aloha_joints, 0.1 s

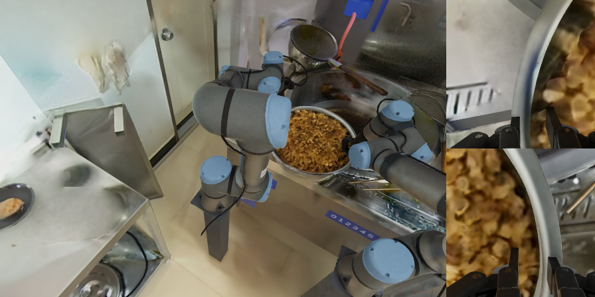R joints -44 -75 -131 -55 92 56, 354 -109 134, 9 15 -98, -18 -97 -16, 24. L joints -73 -79 -125 -68 78 24, 406 227 132, 3 -21 -98, -13 -97 21, 24. Camera -443 -9 963, 54 33 -77, 53 -85 0
[-1.272, -1.376, -2.178, -1.190, 1.355, 0.420, 0.28, -0.766, -1.301, -2.280, -0.960, 1.605, 0.981, 0.28]

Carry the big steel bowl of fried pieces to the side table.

[-1.272, -1.376, -2.178, -1.190, 1.355, 0.420, 0.28, -0.767, -1.298, -2.278, -0.967, 1.606, 0.980, 0.28]
